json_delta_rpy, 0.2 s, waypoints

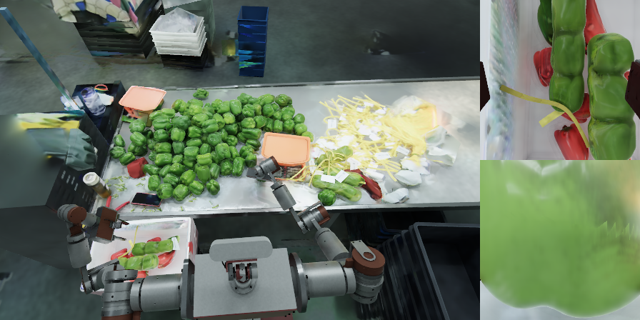R 638 -149 53, 42 -11 -90, -30 -95 -2, 64. L 335 572 139, 1 -44 -90, -100 0 -1, 72. Camera -134 -2 1368, 57 -2 -82, -7 -100 -3

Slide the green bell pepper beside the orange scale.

{"right": {"position": {"x": -3.0, "y": -4.0, "z": -0.3}, "rotation": {"roll": -0.1, "pitch": 0.4, "yaw": -0.7}, "grip": 0.29}, "left": {"position": {"x": 0.0, "y": 0.1, "z": 0.1}, "grip": 0.84}}
